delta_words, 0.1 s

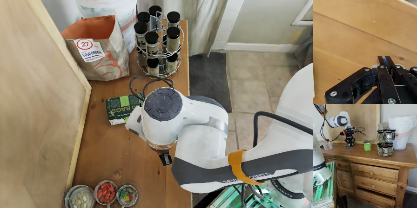R 12 717 206, 0 100 3, 33 3 -94, 7. Camera 794, 0 89 46, 100 0 0

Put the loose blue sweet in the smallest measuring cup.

R left 38 down 5 near 45 tipnear 2 close 7
